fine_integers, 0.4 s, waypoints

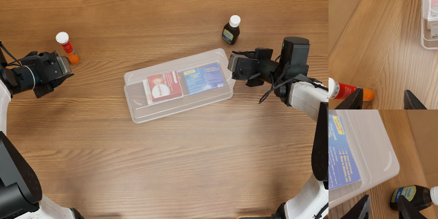R 462 -175 93, 61 60 -51, 73 -18 66, 30. L 416 285 160, 52 -60 -60, -85 -35 -39, 41. Camera 28 37 923, 33 -1 -94, -3 -100 0
46210,-17539,9311,18210,19826,15236,3019,41557,28493,16026,20833,-16928,13127,4113

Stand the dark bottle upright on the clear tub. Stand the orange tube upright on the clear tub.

50579,-21215,11852,22333,16988,13155,4139,45494,34067,15409,22393,-14529,10592,5811
